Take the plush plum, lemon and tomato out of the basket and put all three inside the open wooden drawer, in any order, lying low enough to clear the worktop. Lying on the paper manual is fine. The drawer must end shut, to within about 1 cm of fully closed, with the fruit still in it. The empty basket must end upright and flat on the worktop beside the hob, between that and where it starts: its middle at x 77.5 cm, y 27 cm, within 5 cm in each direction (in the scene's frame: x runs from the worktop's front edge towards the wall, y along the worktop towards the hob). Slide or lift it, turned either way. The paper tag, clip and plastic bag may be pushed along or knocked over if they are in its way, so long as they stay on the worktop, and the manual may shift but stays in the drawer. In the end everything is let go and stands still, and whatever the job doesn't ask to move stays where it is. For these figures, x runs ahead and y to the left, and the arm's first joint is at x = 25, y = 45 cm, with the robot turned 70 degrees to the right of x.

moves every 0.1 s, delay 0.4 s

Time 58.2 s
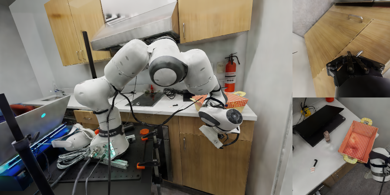C515 R596628433508570571452441565000e516497359

R503494504
R503494504
R503494504
R503494504
R499494497
R496493489
R490491475
R483490463
R475491455
R465491449500496500500
R458491447499495501500
R456490448498495501500
R457477448495496503540
R457465447492498504540
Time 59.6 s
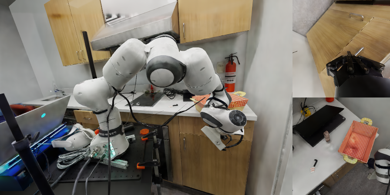C515 R597625426512569571453440565001e513496355

R462447453487500507540
R466435459484503509540
R469426466481505511533
R470424469480506512524
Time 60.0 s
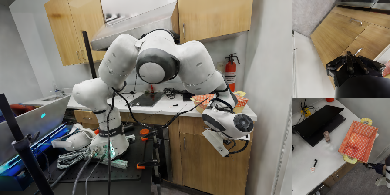C515 R594621412513568572454440566008e508490349

R470425468479506513514
R470428466478507513505
R473430465478508514500
R475432465478509514500
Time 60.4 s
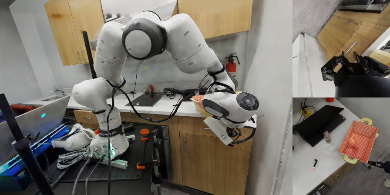C515 R594601404515575564461445574046e500473354

R482438472477510514500
R490442478477511514500
R499460491480511512500
R506477500482510511500
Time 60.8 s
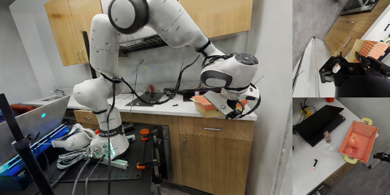C515 R595577401512586550473455585056e489455369

R509492502485508510500
R512506504486507510500
R514515502488506510500
R515520499489506509500
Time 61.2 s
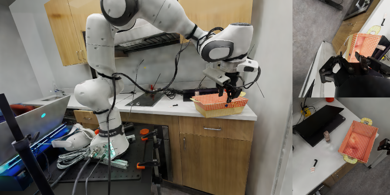C515 R598556403509594532486469594056e482449378

R512521492490505508500
R508523486492503507500
R504524482493502506500
R501523479494501505500
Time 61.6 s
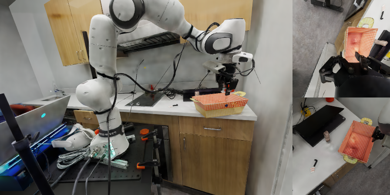C515 R603552414505597522494478597056e486451382

R499522478494500504500
R497521478494500504500
R497519477493500504500
R497519477493500503500
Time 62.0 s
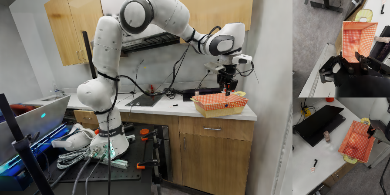C515 R608556419503598520498480598056e492455383

R497520477494500503500
R496520476494500503500
R496518474494500503500
R496516473494500502500
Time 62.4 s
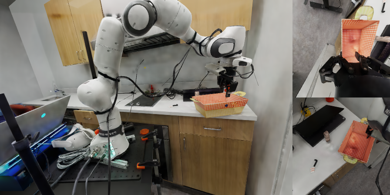C515 R608558421502598520498480598056e494457383

R496514473494500502500
R496513473494500502500
R496513473494500502500
R496513473494500502500
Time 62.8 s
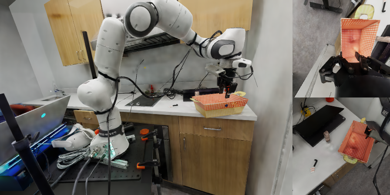C515 R608560422501598520498480598056e495457384

R495512477495500502500
R495508485496500502500
R495504493
R495500499
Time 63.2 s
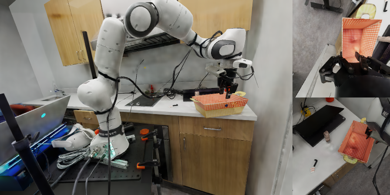C515 R609561419501598518498482598056e496458383

R496498501
R497498501
R497498499
R498498498
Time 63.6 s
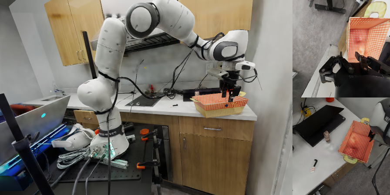C515 R608564415500599514498486599056e497458383

R498498498
R498498499
R498498499
R498499500
